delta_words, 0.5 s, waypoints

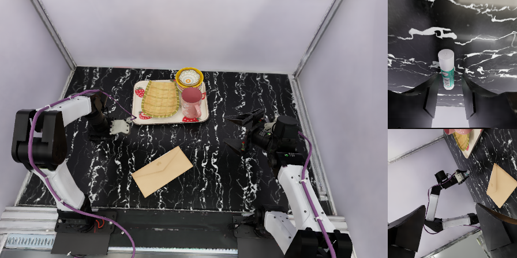R 131 657 399, -66 34 67, 6 91 -40, 87. L -376 851 469, -1 100 2, 6 2 -100, 38. Camera 870, 2 86 52, 100 -2 0

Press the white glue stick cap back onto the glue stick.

L up 61 near 4 tipnear 1 open 48
